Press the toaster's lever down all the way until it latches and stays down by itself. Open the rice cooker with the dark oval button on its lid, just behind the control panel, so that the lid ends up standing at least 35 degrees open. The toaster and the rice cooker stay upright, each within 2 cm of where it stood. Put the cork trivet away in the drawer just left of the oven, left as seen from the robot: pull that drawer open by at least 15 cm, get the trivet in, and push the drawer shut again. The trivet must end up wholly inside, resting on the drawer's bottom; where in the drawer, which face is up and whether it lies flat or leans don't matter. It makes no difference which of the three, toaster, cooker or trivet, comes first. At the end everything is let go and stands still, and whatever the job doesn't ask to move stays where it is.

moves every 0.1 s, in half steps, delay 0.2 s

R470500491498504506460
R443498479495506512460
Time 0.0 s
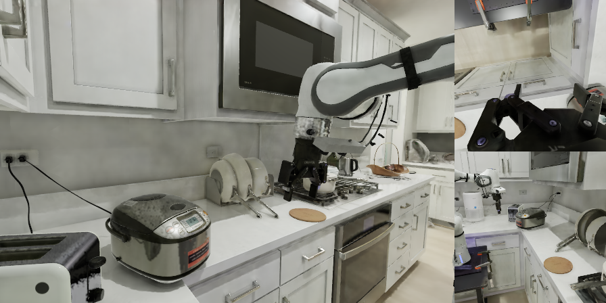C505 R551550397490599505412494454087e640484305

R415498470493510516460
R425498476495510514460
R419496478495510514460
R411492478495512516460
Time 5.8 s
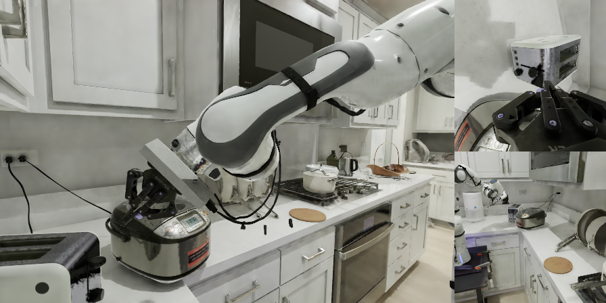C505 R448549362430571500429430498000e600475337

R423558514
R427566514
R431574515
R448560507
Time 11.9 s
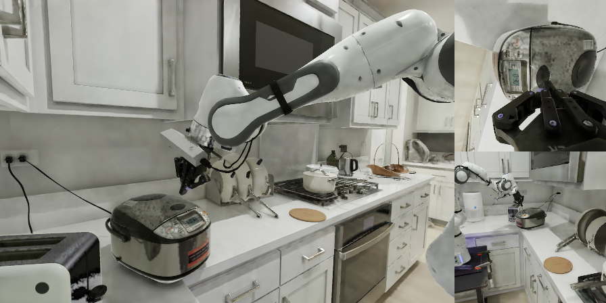C505 R469548413462589525425455549000e599475345

R503496514
R501494510
R500490506
R500486502
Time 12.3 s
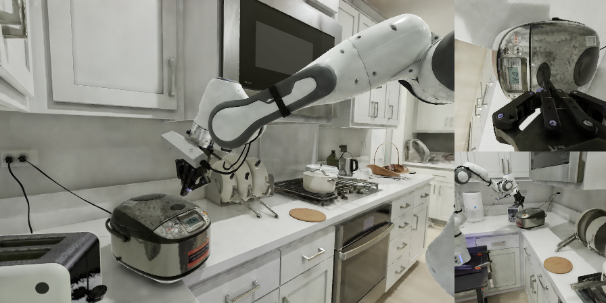C505 R469550415463590525426455550000e599475347

R500484502
R500484500
R500488500
R504492498
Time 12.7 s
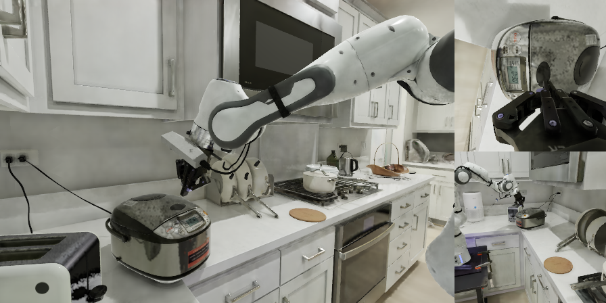C505 R469550416463589525426455550000e599476347

R504496498
R502500498
hold
hold
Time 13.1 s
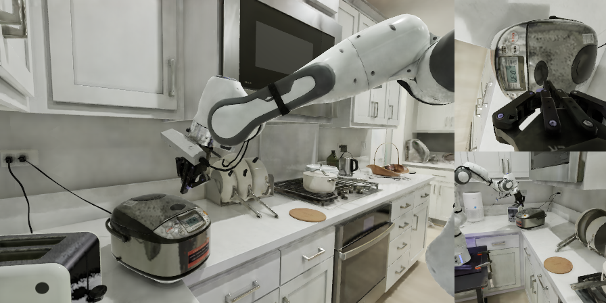C505 R469548416463590525426456551000e599476347

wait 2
R496508498
R492514498
R488522497500498498500
R484526499
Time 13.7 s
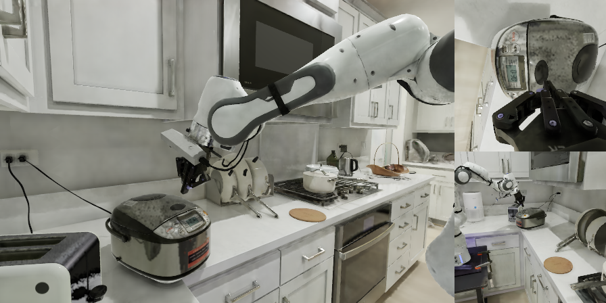C505 R469549416464590525426456551000e598476347

R480528499
R478528499
R474526499498496504500
R472524501498496504500
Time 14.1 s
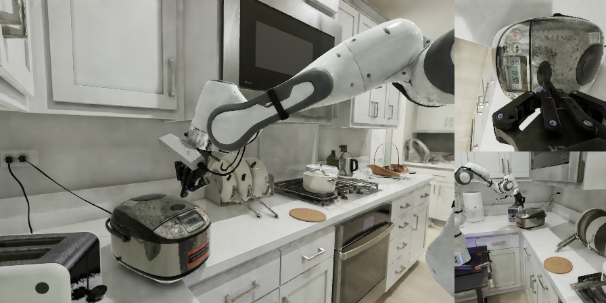C505 R469552416466590526425457551000e598476350

R472524503498496506500
R470522504498496506500
R474516503498498506500
R474516503500498506500
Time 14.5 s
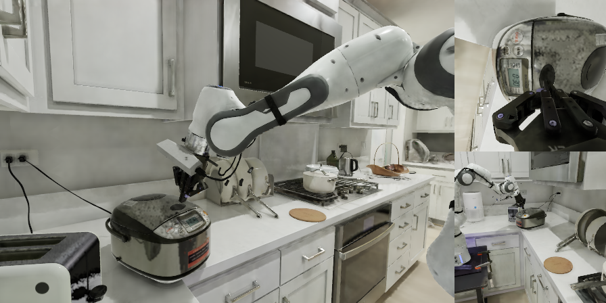C505 R467556416467591525424459551000e597477353

R474518505500498508500
R476514503500498508500
R478518503500498508500
R478520505500498506500
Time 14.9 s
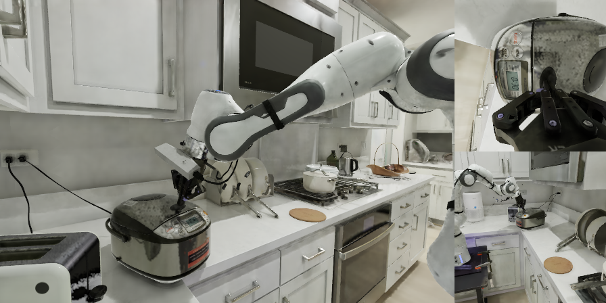C505 R466558417467591524424459551000e596478356

R478524505500498506500
R476526505500498506500
R474532505500498506500
R474540505498498506500
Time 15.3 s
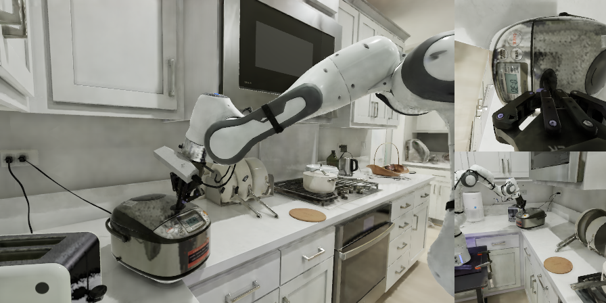C505 R465560417467591525424459551000e595478357

R472548505498496506500
R472550505496496508500
R500500500500500500500
R500500500
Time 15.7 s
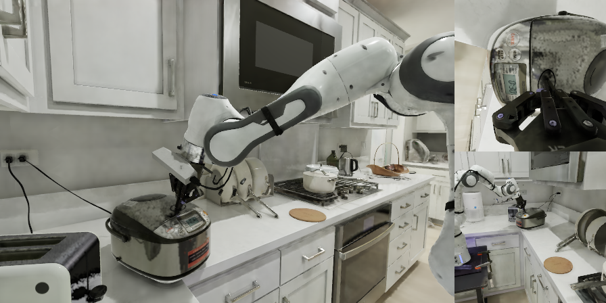C505 R464560418467591527425458550000e594479358

hold
R502502498
R504512496
R504522494
